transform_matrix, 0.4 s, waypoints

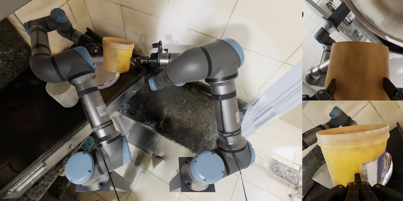R 593 78 370, 18 97 -18, 72 -26 -64, 0. L 645 237 369, -45 -87 -19, 73 -24 -64, 88. Camera -109 -37 1134, 49 1 -87, 0 -100 -1
right matrix: 0.666 0.723 0.185 0.593 0.015 -0.261 0.965 0.078 0.746 -0.640 -0.184 0.370; gripper: 0.000
left matrix: -0.511 0.731 -0.453 0.645 0.427 -0.241 -0.872 0.237 -0.746 -0.639 -0.188 0.369; gripper: 0.088

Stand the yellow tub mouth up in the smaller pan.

right matrix: 0.484 0.862 0.148 0.599 0.169 -0.258 0.951 0.112 0.858 -0.436 -0.271 0.368
left matrix: -0.316 0.863 -0.393 0.642 0.415 -0.247 -0.876 0.270 -0.853 -0.440 -0.281 0.367; gripper: 0.087
